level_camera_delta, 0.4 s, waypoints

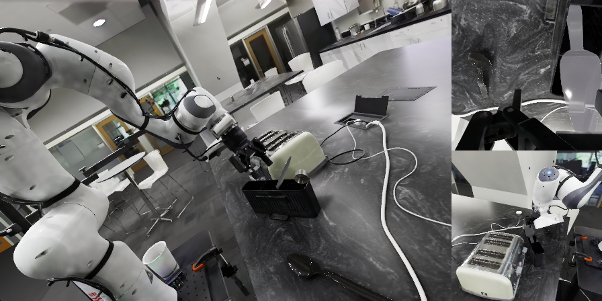R -35 319 630, 27 89 -36, 62 13 78, 80. Camera 512, -16 30 94, 88 48 0

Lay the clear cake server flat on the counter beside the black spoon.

R523494541499496505499
